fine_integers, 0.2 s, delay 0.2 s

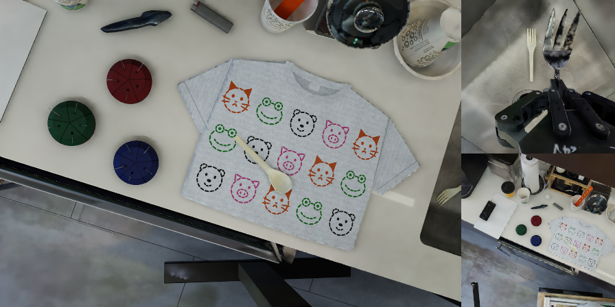R 423 -400 159, -1 2 -100, 86 50 0, 9. Camera 439 300 1010, 1 -15 -99, 1 -99 15
42294,-39996,15870,-15552,-27049,-229,924

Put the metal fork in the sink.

42977,-40911,7537,-15591,-27248,-51,0
